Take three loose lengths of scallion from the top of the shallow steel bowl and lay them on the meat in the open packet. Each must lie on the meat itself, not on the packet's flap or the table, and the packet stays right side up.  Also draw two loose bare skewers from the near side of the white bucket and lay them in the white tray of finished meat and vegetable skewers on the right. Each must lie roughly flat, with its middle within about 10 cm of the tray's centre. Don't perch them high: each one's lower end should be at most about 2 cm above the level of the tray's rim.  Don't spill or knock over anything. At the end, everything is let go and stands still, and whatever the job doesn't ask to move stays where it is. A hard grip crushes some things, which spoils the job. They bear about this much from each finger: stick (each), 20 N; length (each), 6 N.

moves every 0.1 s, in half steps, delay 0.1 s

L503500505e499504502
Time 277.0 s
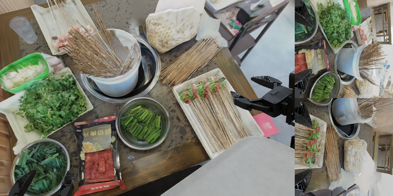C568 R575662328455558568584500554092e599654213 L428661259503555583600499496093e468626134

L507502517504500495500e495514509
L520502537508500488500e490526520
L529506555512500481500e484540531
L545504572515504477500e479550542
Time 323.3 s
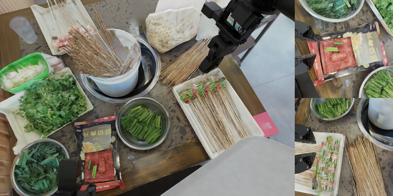C568 R551673344480597484584526548019e598584302 L445692246497595531600505493027e412618161

hold
hold
hold
hold
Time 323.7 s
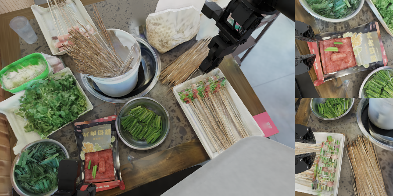C568 R551673344480597484584526548019e598584302 L445692246497595531600505493027e412618161

hold
hold
hold
hold
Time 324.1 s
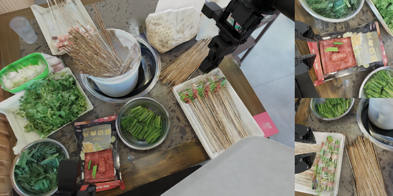C568 R551673344480597484584526548019e598584302 L445692246497595531600505493027e412618161

hold
hold
hold
hold
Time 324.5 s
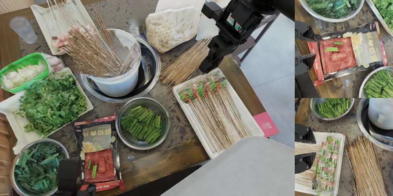C568 R551673344480597484584526548019e598584302 L445692246497595531600505493027e412618161

done
